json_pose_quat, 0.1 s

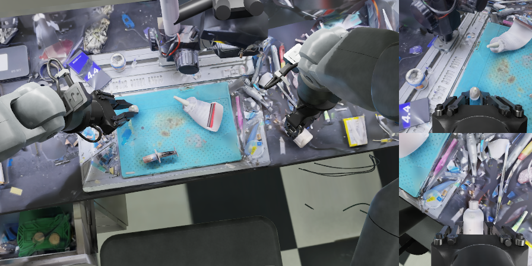R 390 -272 34, -17 4 -98, 56 -81 -14, 37. L 488 76 30, 23 -53 -81, -92 -39 0, 21. Camera 115 -22 1209, 25 -3 -97, -13 -99 0
{"right": {"position": [0.390, -0.272, 0.034], "rotation": [0.047, -0.949, -0.301, 0.076], "gripper": 0.037}, "left": {"position": [0.488, 0.076, 0.030], "rotation": [0.167, 0.794, -0.526, 0.254], "gripper": 0.021}}

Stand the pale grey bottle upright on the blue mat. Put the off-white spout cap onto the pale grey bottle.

{"right": {"position": [0.392, -0.259, 0.061], "rotation": [0.052, -0.947, -0.309, 0.065], "gripper": 0.000}, "left": {"position": [0.487, 0.075, 0.040], "rotation": [0.168, 0.794, -0.526, 0.255], "gripper": 0.000}}
